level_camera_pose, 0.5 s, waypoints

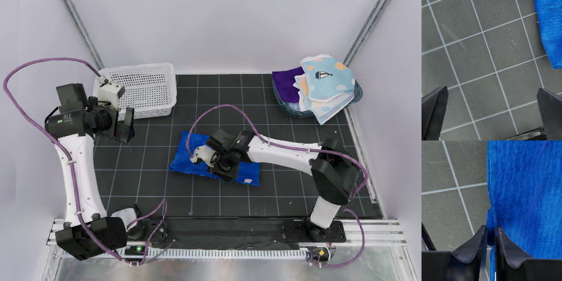R 43 870 351, -33 94 1, 21 7 98, 9. L -292 667 435, 22 73 64, 94 0 -33, 86. Camera 949, -1 86 50, 100 1 0
R511717338467594501521507598009 L427667359522573564594500467086

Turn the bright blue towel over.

R510729332470595508525500597024 L427667359523573564594500466086
